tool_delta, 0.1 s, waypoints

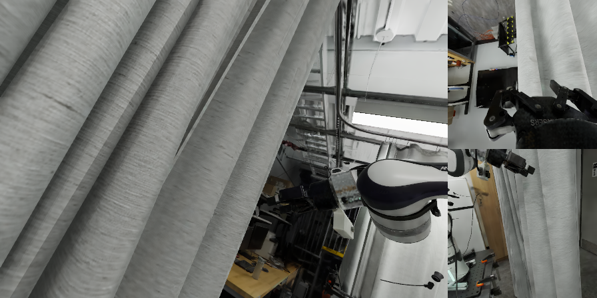R 139 -39 646, -66 55 51, -62 -2 -79, 88. Camera 474, -9 -20 97, 91 -41 0

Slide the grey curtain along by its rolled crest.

R522499486501504497500
